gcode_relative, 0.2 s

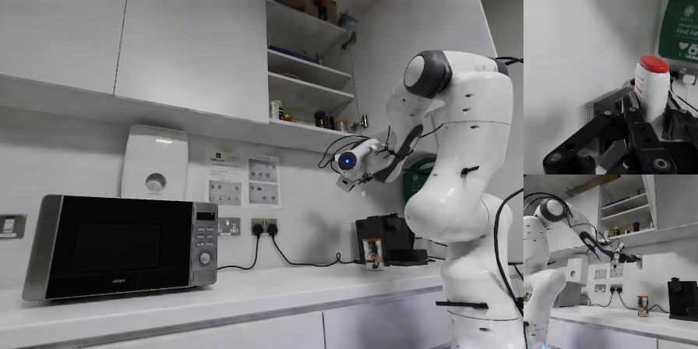R 553 -295 397, 62 -79 -3, -79 -62 3, 24. Camera -344 620 131, 88 -39 25, -40 -92 -2

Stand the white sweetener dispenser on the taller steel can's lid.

G91 G1 X1.8 Y-3.6 Z-52.4 A0.0 B0.0 C0.0 S0.0
